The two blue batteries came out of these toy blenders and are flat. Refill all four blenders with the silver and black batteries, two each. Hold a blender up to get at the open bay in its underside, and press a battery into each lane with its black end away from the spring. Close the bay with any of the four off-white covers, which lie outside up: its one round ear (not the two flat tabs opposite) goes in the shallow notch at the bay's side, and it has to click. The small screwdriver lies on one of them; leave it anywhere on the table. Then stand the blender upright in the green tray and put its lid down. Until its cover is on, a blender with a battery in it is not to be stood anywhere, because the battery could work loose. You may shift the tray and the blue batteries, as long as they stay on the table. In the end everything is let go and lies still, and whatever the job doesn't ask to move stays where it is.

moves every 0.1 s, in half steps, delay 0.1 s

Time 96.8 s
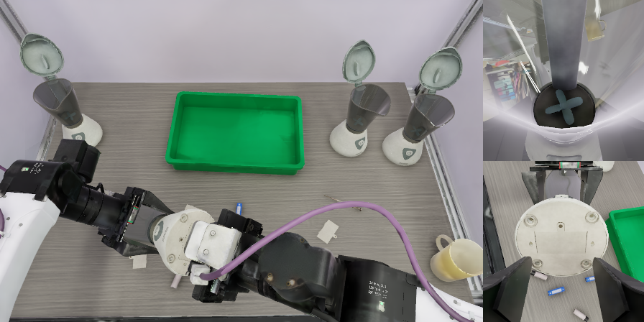C560 R488627290415536540531472591064 L471649302572569496532472591061

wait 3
R516492505500504500500 L501504514506504500490
R533482508500508500500 L504504528512508501490
R550480534500516500460 L507508549522514502490
R564472557500524502460 L509512565530518504490
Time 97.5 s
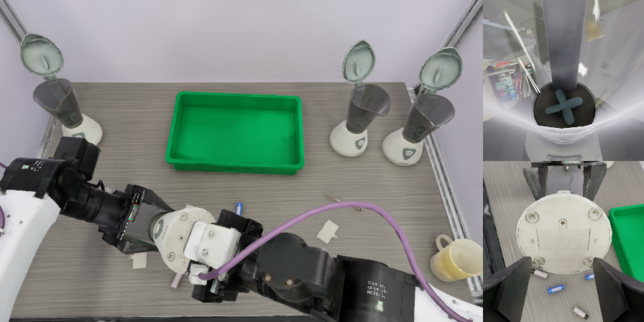C560 R489628290417538541531472591054 L471648305572569497533469589061

R566470565500528504460 L512514563532518504490
R565474573500530506474 L514514563536520507490
R563482573500530504478 L513516565538520507490
R555488568500526504492 L512516561534520506490
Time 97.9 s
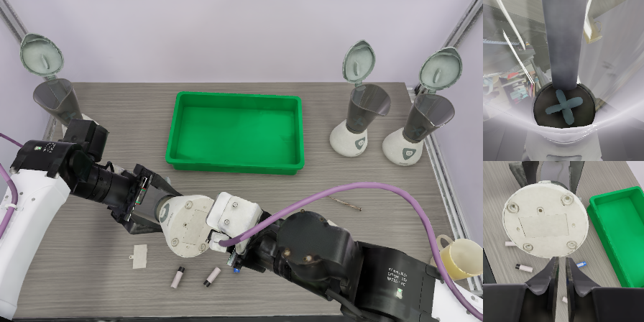C560 R497625301423537552544472585000 L473649314572570501541457580061

R559490572500528504500 L511518567536520507490
R557490570500528504500 L513520569538520507490
R554490564500526504500 L514518563536518507490
R557490566500526506500 L515516565540518507490
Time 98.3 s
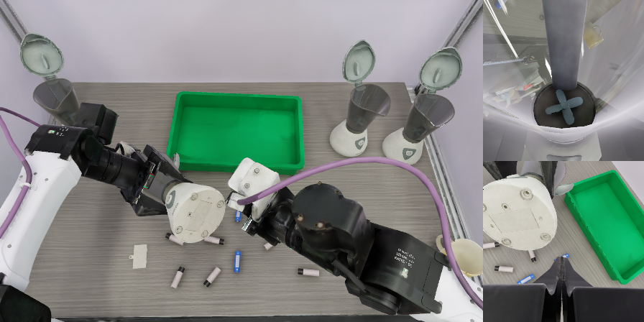C560 R505625313432537563557473578000 L475651324571570505548446569061

R557490570500528506500 L517516567539520509490
R553490566500526506500 L515514565537518509490
R551490568500526506500 L519516570540518507490
R549490570499524508500 L519518570542518507490
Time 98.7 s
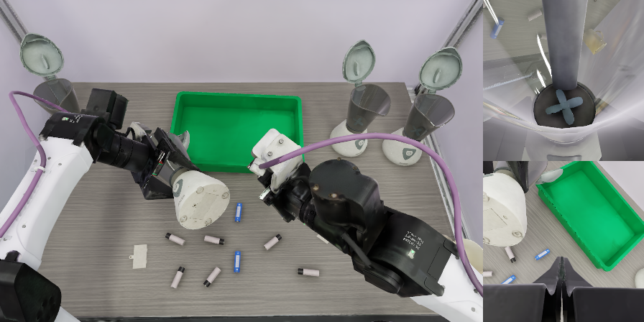C560 R514626322441537571567474569000 L478652332571570510554437556061

R547490569499524508500 L517516565540516507490
R547488573501524510500 L521512572542516507490
R543484573503522510500 L523510574544516507490
R539480571503520512500 L521510570542516507490
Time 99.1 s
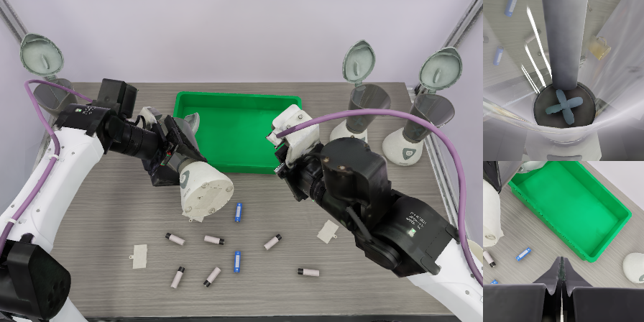C560 R522627333452538579577475559000 L480654340571569515559431541061

R543480575505522512500 L523510572544516507490
R543478575505520514500 L523510572546516507490
R539478571505518514500 L523506572544514507490
R541478575507520517500 L527504574546514507490
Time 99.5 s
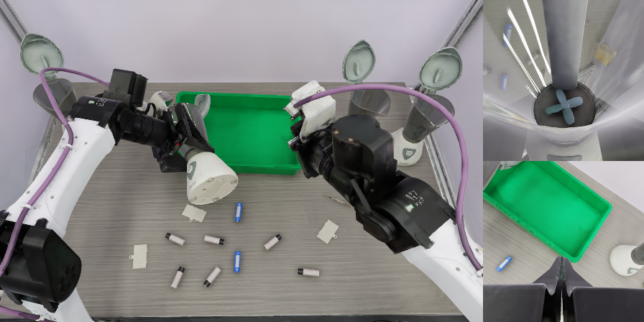C560 R530627344462538585585478548000 L484656348571567520563426524061

R541478577507520517500 L529502576548514507490
R539480573507518517500 L527500572546512507490
R543480577507518517500 L527500574548512507490
R545480577509518517500 L529498576550512508490
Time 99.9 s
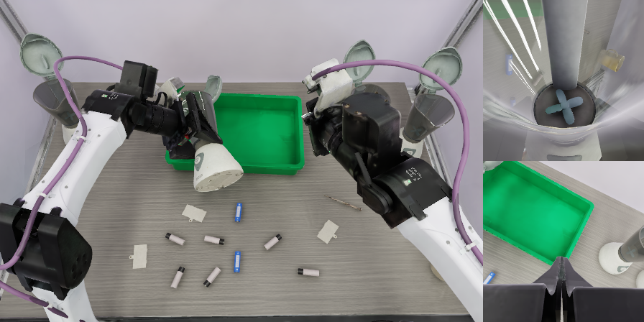C560 R538627355471536589591482537000 L487657356572565525565425508061

R541478573509516517500 L527496574548512505490
R545480575509518517500 L531492576550512506490
R547480575511518517500 L533492576552512506490
R545482573511518517500 L531488576550510506490
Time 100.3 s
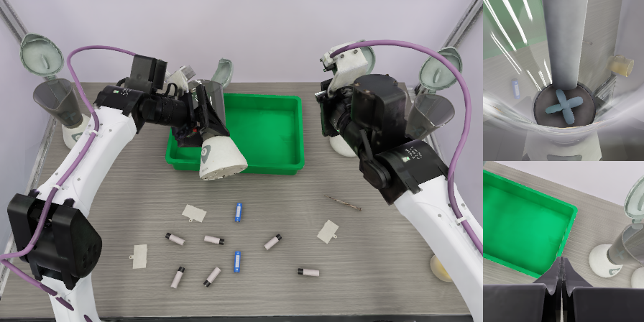C560 R545628366480534592595486526000 L491658364573562529566426491060

R549484576511518517500 L533486576552510506490
R551486576511518517500 L535484579554508506490
R551484574511516517500 L533484576552508506490
R555486574511518517500 L535482577554508504490
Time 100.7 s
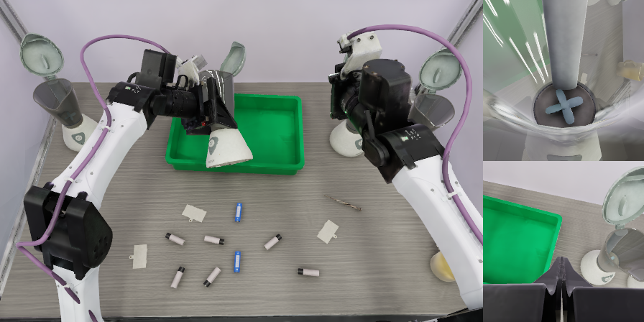C560 R553630377488533594598491515000 L496658371574558534566430474060

R555488576513518517500 L537478579556508504490
R551488572513516517500 L535476575554506504490
R537486551511510513500 L542474581560508504490
R520480529511504511500 L548470588566508505490
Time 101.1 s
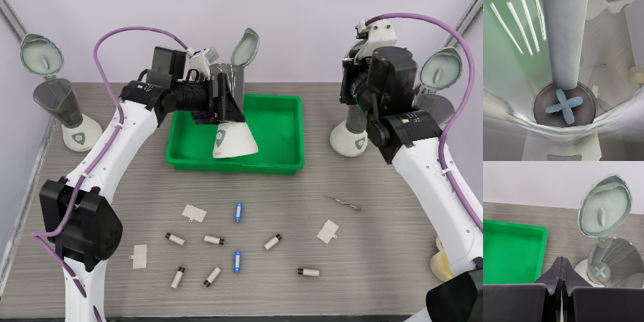C560 R561632387496531595600497505000 L500659378576553538565436459060

R505472512512500507500 L556468592572510503490
R503468508512498505500 L558468594576508503490
R504472506510498505500 L560468592578508503490
R504474504508498505500 L560464590578506503490
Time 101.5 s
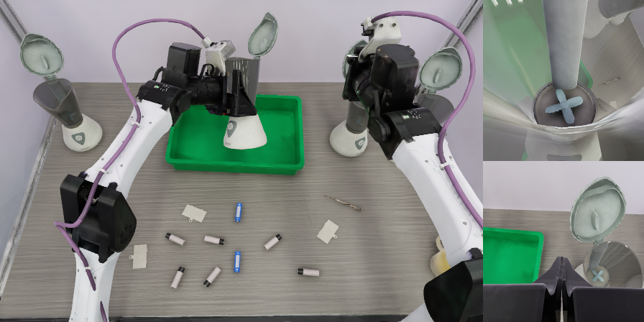C560 R562632388496530595600498504000 L508661387578545543562449440060

R500476504508498503500 L560458588580506504490
R502482502506498502500 L560456586582504502490
R504490500 L558458580580504502490
R504496498 L553458574576502499490
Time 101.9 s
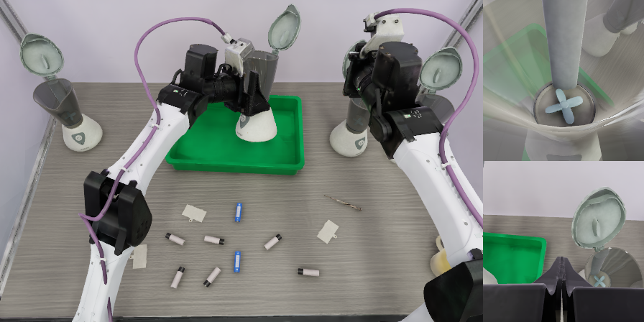C560 R562629389495527596600500505000 L517663395581536546557468424060

L544456565568498497490
L532458556560496496490
L523456550552492496490
L517458545547492493490
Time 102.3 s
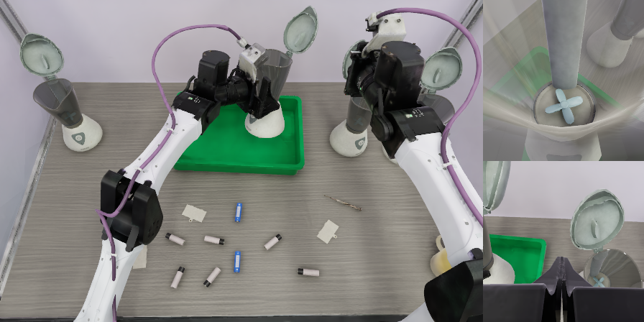C560 R562629389495526596600500505000 L523666399583528548554483417060

L513464541543490493490
L513474537536490495490
L514486533532490496490
L514486531530490496490
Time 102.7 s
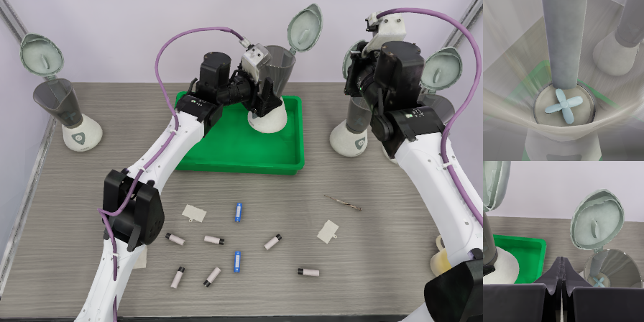C560 R562629389495526596600500505000 L524665401584523550553490416060

L512486529530490496490
L508484529526490496490
L504482528524490496490
L502476528523490494490
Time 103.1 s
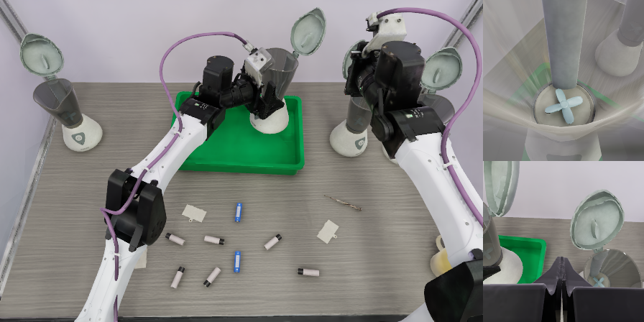C560 R562629389495526596600500505000 L526667402584522550552493415060

R500504498 L502472526523488494490
R500506500 L502468526523488494490
R500508500 L502470524523488494490
R500508500 L500468522520490495490
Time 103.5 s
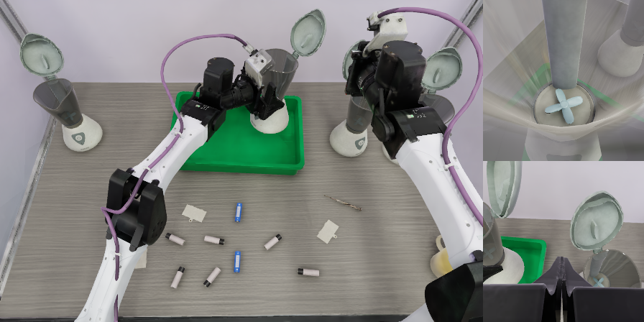C560 R562628389495526597600500505000 L526668403583521551554495416060

R500508500 L501464518518492495490
R500508500 L503460514516496495490
R500508500 L501462510514498495490
R500508500 L502470506510500495490
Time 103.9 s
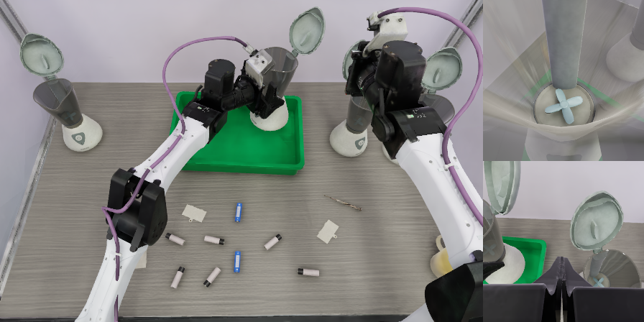C560 R562628389495526597600500505000 L526667405581518555556499417060

R500508500 L502476502506500496490
R500506500 L502482500
R500504500 L500488498
L500490498
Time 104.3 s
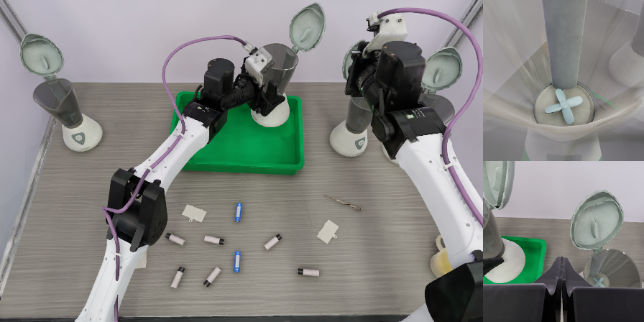C560 R562629389495526596600500505000 L526665405582516556556500417060

L500490498
L500490498
L500490498
L500490498
L500490498
L500494498
L500498498
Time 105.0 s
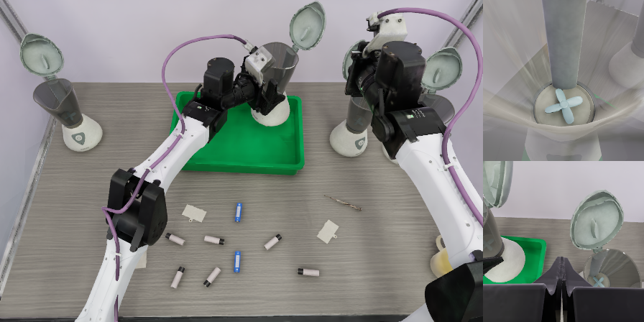C560 R562629389495526596600500505000 L526664406582515556556501417060

hold
hold
hold
hold
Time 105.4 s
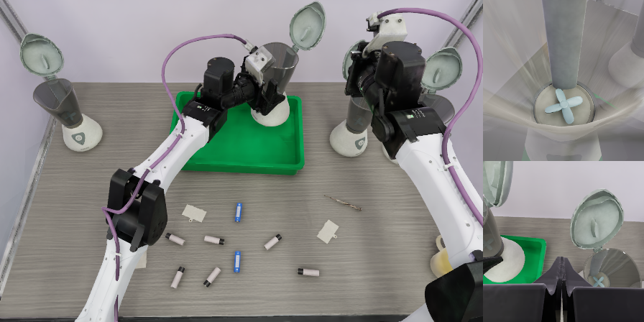C560 R562629389495526596600500505000 L526665405581516556556500417060

L500496498
L500496498
L502506500
L502516502
L504526504
L504536504
L509560513
L513584519
L511606517
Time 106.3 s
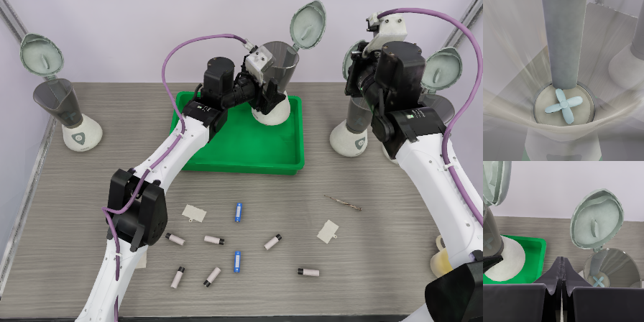C560 R562629389495526596600500505000 L527663406582513556556502417060

L509624515
L505618508494502502490
L502602506
L502590504
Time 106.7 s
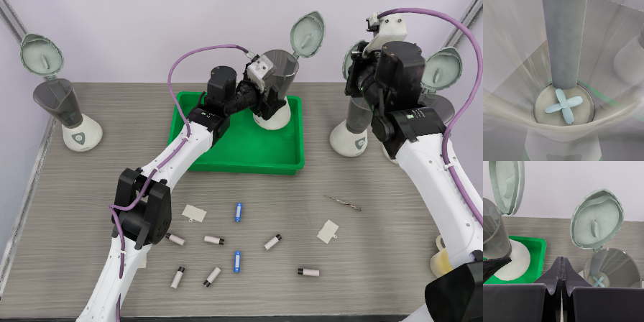C560 R562629389495526596600500505000 L528672407582513556556502417060

L500588502
L500590500494500502490
L498594500492500503490
R497506518500502500500 L498592498490500503490
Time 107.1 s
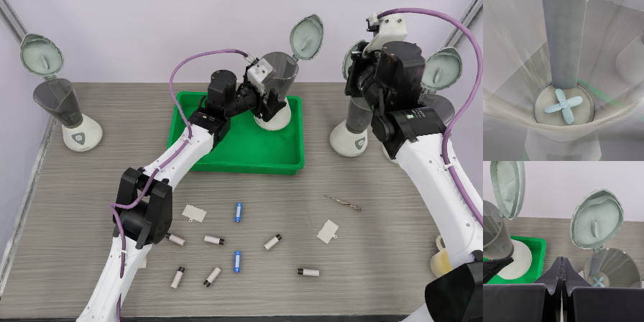C560 R562629389495526596600500505000 L528674408582511556556503417060

R496512532502504498500 L498586500490500503490
R502510562506508498500 L498580498492500503530
R510502587510512497500 L498578500492500503530
R511484577514512497500 L498578500490500503528
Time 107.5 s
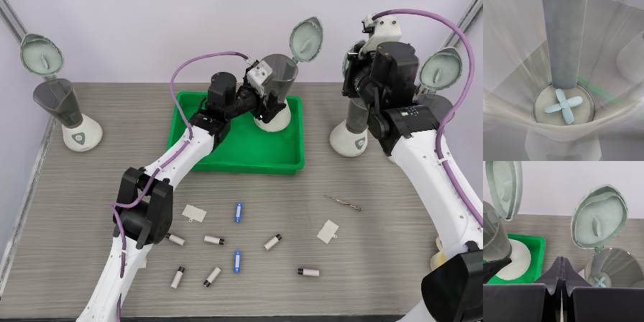C560 R562634394496529596600499504000 L528673408582509556556504417086

R495490568514506499500 L485586489483500507500
R478500557510500501500 L473590480481500509500
R476496550510498501500 L471584478479500509500
R472506560506498502500 L454530471488500505500
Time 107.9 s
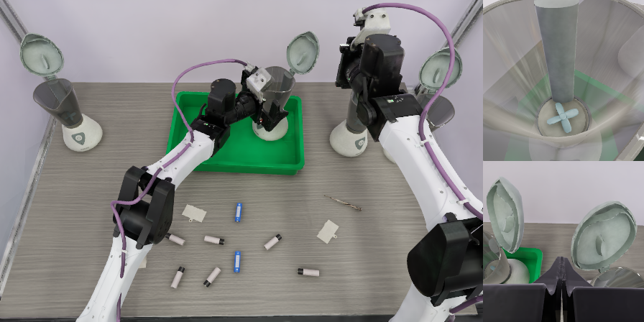C560 R561637403498528596600499503000 L527686405582515555556501417089

R470508560 L448466470
R468500560506496502500 L442446468
R473504548 L444444476
R477504536 L449458482
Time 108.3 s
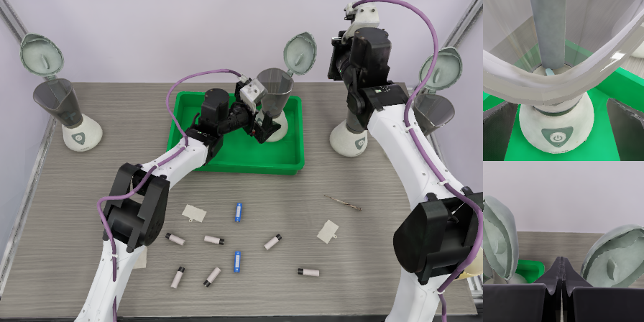C560 R558640411497527596600499503000 L522682401582515555555500417089

R482500531 L455478483
R484498525 L461492483
R484498521 L465496484
R485500519 L467492486
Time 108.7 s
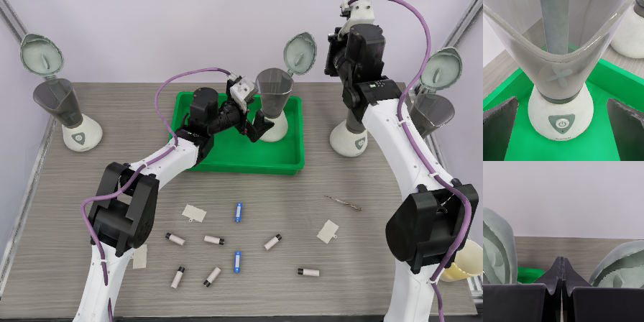C560 R558641414497527596600499503000 L517680398583514555555500417089

R485500519 L469488488
R487500519 L469484490
R487500519 L469484490
R487500515 L472490492
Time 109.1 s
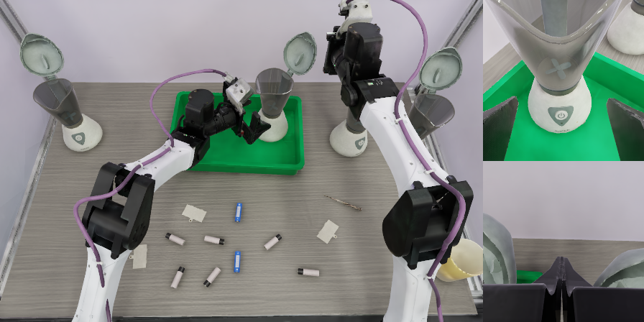C560 R558642416497527596600499503000 L515679397583513554555500416089

R487496511 L476494494
R487496507 L480498497
R488494505 L482502495
R487494507 L482502497
